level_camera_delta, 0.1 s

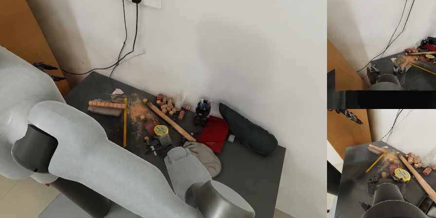R -81 870 500, -46 62 64, 82 1 58, 23. L -500 692 760, 61 60 53, 65 2 -76, 89. Camera 898, 0 79 62, 100 0 0

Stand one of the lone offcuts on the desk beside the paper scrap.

R486476524501500500494
